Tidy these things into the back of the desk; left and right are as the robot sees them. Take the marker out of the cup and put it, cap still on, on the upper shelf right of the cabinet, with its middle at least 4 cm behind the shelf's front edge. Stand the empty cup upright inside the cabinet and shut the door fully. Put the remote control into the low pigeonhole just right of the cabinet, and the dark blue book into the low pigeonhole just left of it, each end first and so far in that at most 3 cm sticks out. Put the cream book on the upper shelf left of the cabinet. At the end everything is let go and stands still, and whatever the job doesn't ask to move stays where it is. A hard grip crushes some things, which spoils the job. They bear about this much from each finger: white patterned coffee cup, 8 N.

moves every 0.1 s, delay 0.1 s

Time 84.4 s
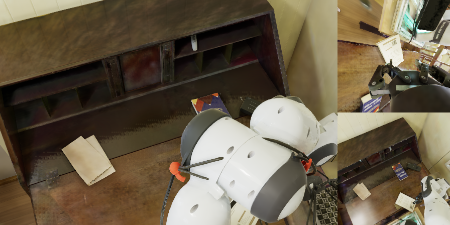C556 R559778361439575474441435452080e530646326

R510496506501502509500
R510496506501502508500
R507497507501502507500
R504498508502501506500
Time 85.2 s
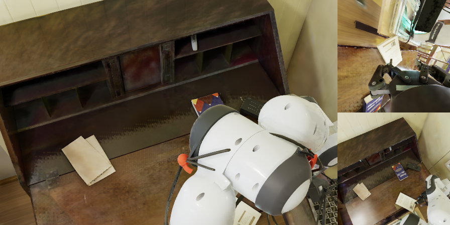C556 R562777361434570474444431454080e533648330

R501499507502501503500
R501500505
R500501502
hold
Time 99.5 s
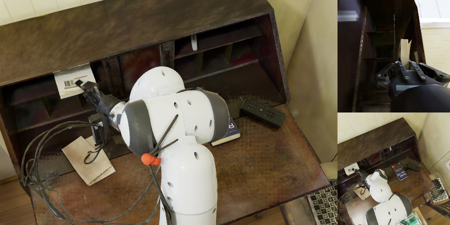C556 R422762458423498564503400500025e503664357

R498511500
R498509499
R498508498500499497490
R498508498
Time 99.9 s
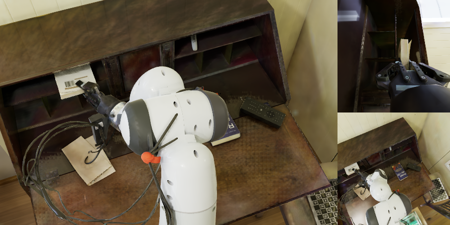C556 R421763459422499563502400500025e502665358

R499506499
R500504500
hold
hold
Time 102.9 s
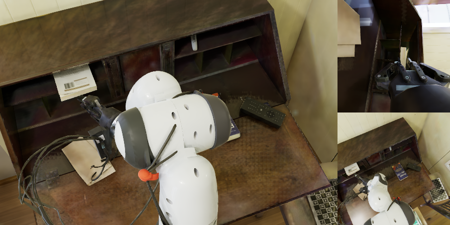C556 R425765444423512563490401507016e502655348

R502496499498500501487
R502495500
R502496500
R502497499
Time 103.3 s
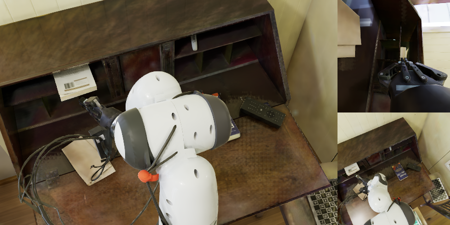C556 R426764444423512563490401508008e502655347

R501498499
hold
hold
hold
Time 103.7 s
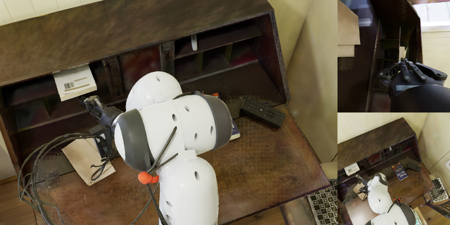C556 R426763444423513563491401508008e502655346

hold
R494501509
R489501518
R487501524
R485503528
R484506529
R484509529
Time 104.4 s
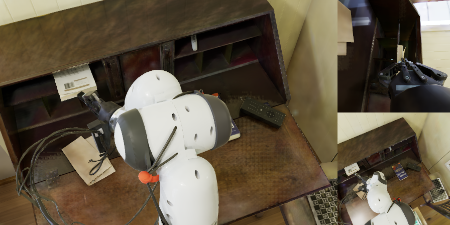C556 R424761450423512563491401508008e502656348

R483511529
R483511529
R482511530
R483511530
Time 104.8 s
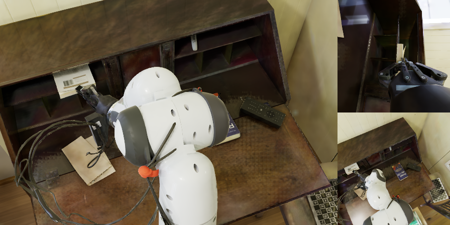C556 R421761456423512563491401508008e501658351

R485511524
R488511518
R502505504
R514499492
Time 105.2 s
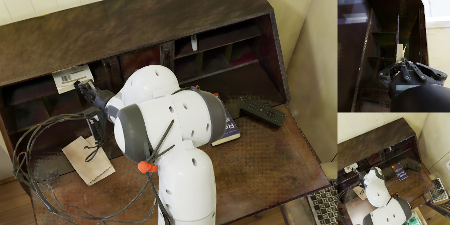C556 R420761459423512563491401508008e501660352

R521495486
R533490484500498497516
R540485483501497494516
R542482485501496493514
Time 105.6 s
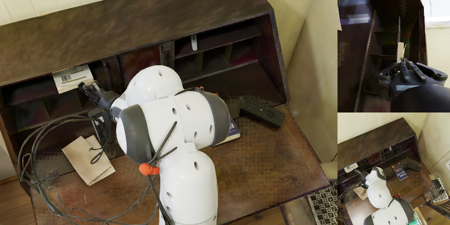C556 R427761456423515562487401509019e503657349

R545484491501494489530
R546488497500493485525
R538492501500493485523
R538494505500493484539
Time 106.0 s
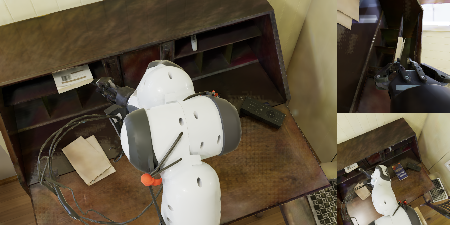C556 R441757455422525557474404507043e506652343

R538496507500492483531
R532498508500493485523
R534499511501493485521
R536501512501492484512
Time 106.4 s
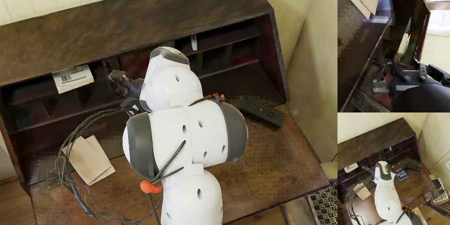C556 R454755456424541551455411504078e507649339

R531503511500493486505
R534504513500493485500
R537506514500492483500
R531506512500493485500
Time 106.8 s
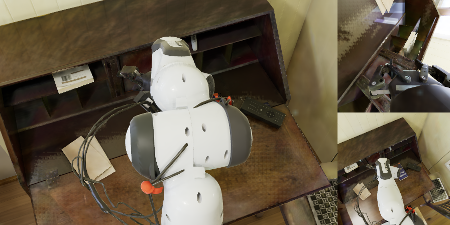C556 R465756458428552546442418501080e509648338

R533508514500492485500
R535511513500492484500
R531512512500492486500
R533516514499492485500
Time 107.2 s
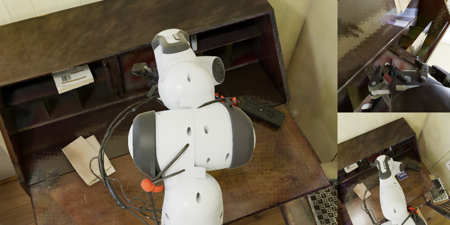C556 R478757460435565540428431496080e510649338

R535521515499492484500
R532522515499492485500
R533526517499492485500
R534530517498491484500
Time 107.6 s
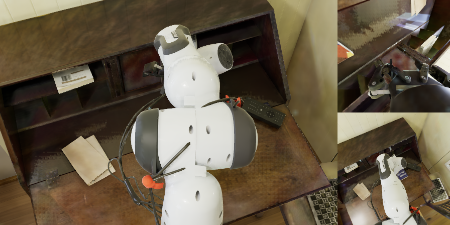C556 R489760462445575536418444491080e511650340

R531530517498492485500
R532532517498492484500
R533534518498491484500
R531534517498491484500
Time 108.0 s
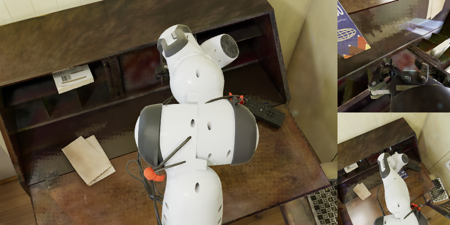C556 R501766465455584532411458486080e512653344

R532536517498491484500
R533538517498491483500
R532538517498492484500
R533540517498492484500
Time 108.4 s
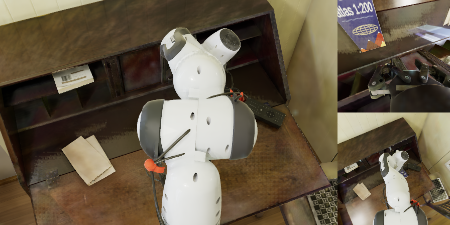C556 R511772467466590529406471480080e512656348

R533541517498491483500
R532541516498491484500
R522534514498493488500
R518531512498494489500
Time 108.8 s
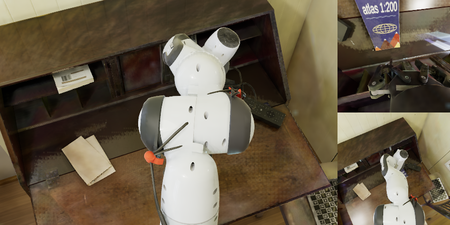C556 R521780470478594526405485475080e512660353

R516528511498494490500
R516526510498494491500
R514525509498495492500
R512524508498495493500
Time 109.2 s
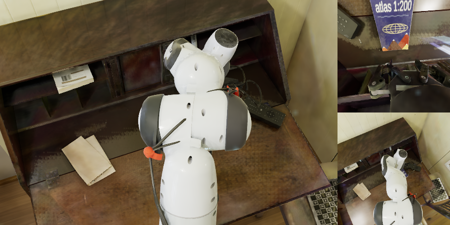C556 R527784472485596525405492471080e512663356

R510522507498495493500
R508521507498496494500
R507520506498496494500
R507520506498496495500
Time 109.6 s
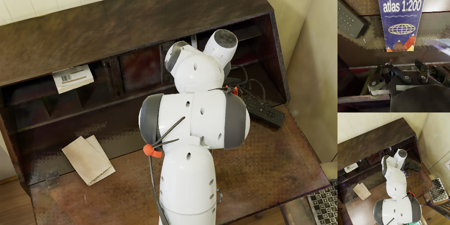C556 R529786472488596525405496470080e512665358

R507520506497496495500
R505518505497496496500
R502516505498497496500
R500515504498497497500
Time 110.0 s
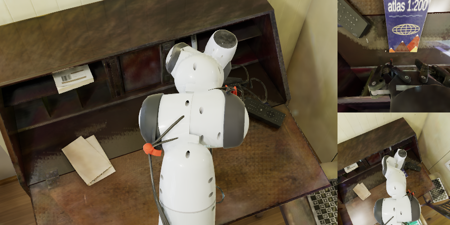C556 R531788473490596525405498469080e512666359

R499514503498497497500
R499514502498497498500
R500514502498497498500
R500512502498498498500
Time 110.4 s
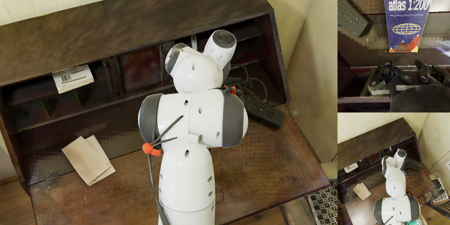C556 R531789473491597524405499468080e511667360

R500509502498498499500
R500504502
hold
R500498498
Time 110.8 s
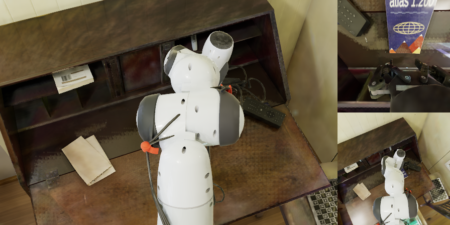C556 R531792475492597523406500467080e510669361

R500497497
R499498497
R499498497
R499498497
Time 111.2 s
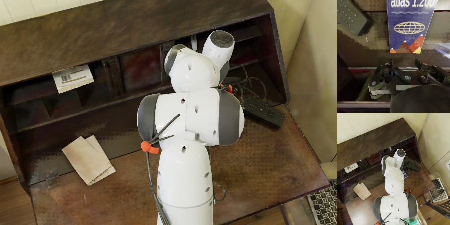C556 R531791474492597522406500466080e510669362

R499498498
R499498498
R499498498
R499498498
R499498498
R499498498
R499499498
R500500498
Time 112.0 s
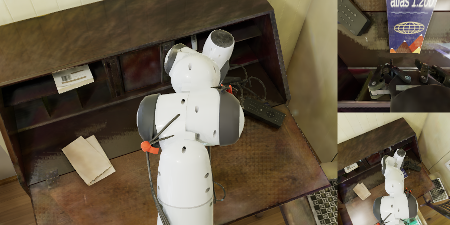C556 R531791474492597522406500466080e510669362

R500501498
R499501498
R499501498
hold
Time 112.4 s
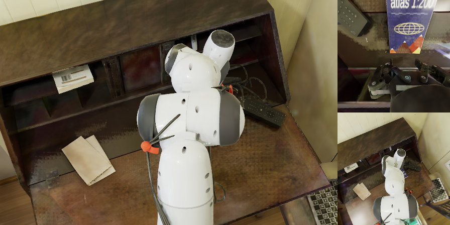C556 R531791474491597522406499467080e510669361

hold
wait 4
R499510501
R499519502
R498528503
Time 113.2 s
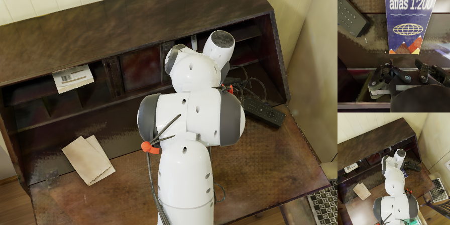C556 R530792473491597522406498466080e511669362

R499535505
R501530507
R502522508
R503512506
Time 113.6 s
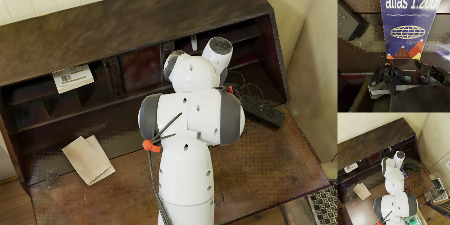C556 R530799472491597521406499466080e511671363

R504506505
R510504494501502499500
R515504484500504499500
R521504471497507498500
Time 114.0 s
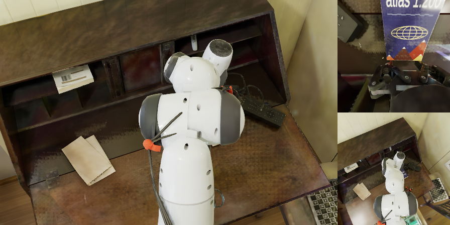C556 R531800471491597521406499467080e511671363

R525503461495509498500
R527501455494511497500
R526500452493512497500
R519499462494510497500
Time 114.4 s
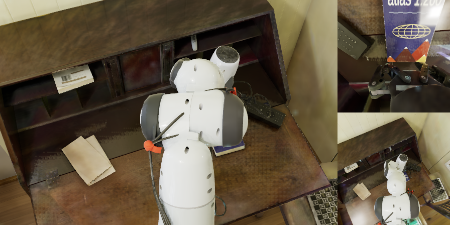C556 R538801460494598517404498474080e512668360

R514498461494507497500
R512497459494505497500
R509497466495504497500
R510497462497503498500
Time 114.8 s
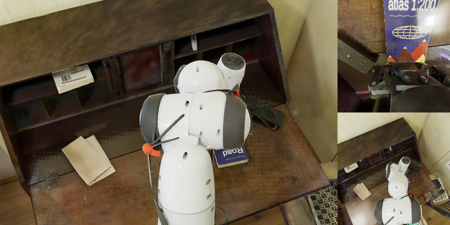C556 R542802449495599512402498478080e512664357

R511497459499502499500
R510498467
R512499463
R513500461
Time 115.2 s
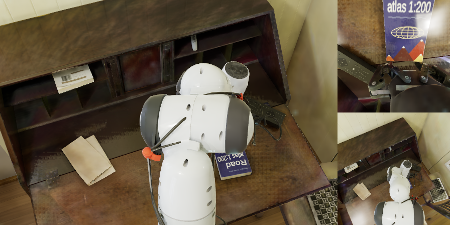C556 R544802439495599510402498479080e513660353

R511500469
R511500466499501500500
R511501463497501500500
R510500471
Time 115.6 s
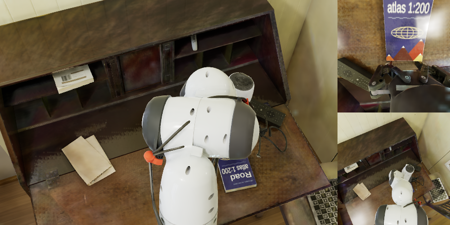C556 R547803426495600507402497479080e514656349

R512500467496501498500
R514501463495501497500
R513500470496501497500
R513500466495501497500
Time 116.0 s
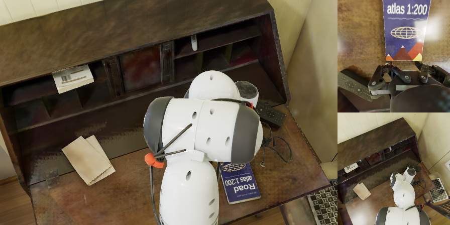C556 R549805417495600503402496479080e515654346

R513500464494501497500
R511499471495501497500
R512500469495501497500
R512500467496501497500
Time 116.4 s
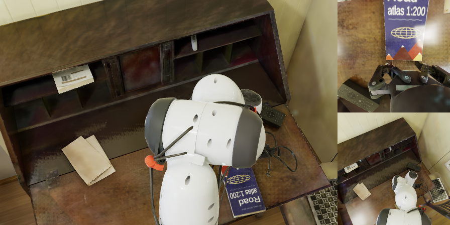C556 R552806407497600498402496479080e515653344

R512500466497502498500
R512499468499502498500
R512499472
R512498475
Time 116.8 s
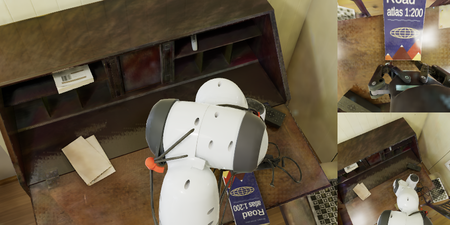C556 R553808397497600494402496480080e516651342

R510495490
R508492503
R506474512502501503500
R506458514502501508500
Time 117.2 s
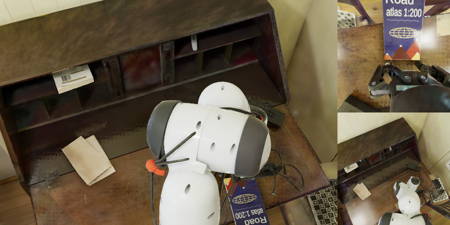C556 R554807393497600495402496480080e517649338

R510450503501501515500
R516447493500501519500
R522454481500500522500
R523462474500500524500
